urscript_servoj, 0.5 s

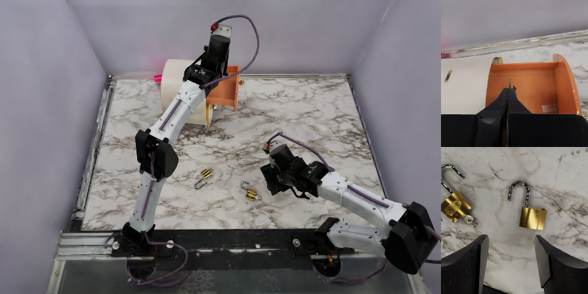R joints 41 65 40 -35 8 11, 196 -155 77, 45 22 -87, 46 -89 1, 54. L joints -30 131 140 -34 -21 -7, 572 47 274, 91 -10 -40, -13 -99 -5, 1. Camera -154 49 962, 49 -1 -87, -1 -100 0
servoj([0.7146, 1.1391, 0.7009, -0.6168, 0.1407, 0.1901]) # right
rq_move(104) # right
servoj([-0.5152, 2.2946, 2.4448, -0.5952, -0.3668, -0.1265]) # left
rq_move(252) # left

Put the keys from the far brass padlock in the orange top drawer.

servoj([0.9094, 1.4026, 0.8846, -0.6212, -0.0611, -0.1775]) # right
rq_move(90) # right
servoj([-0.5163, 2.2744, 2.4421, -0.5348, -0.3728, -0.1451]) # left
rq_move(255) # left
